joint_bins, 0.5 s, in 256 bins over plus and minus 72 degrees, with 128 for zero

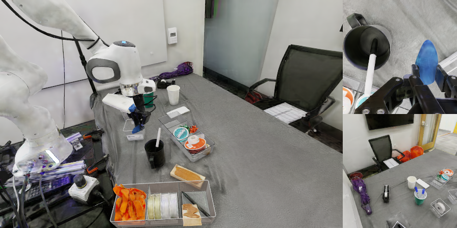R joints -32 -7 14 -157 4 149 -50, 370 -121 159, -3 1 -100, -45 89 2, 25. Camera 260 -731 621, 33 75 -57, 89 -44 -7

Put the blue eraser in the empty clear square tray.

138 137 142 126 123 139 160 1
